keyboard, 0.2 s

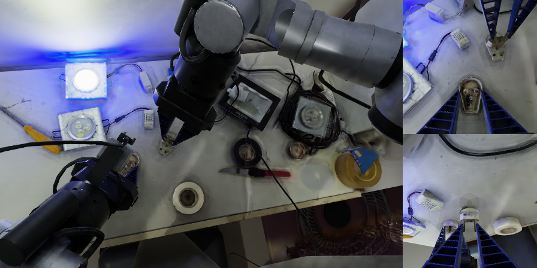R 33 574 130, -21 90 -38, 87 0 -49, 23. L -53 609 81, 35 74 57, 85 0 -53, 36. Camera 623, 16 96 24, 99 -17 0

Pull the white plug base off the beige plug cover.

R> x23 L> x36
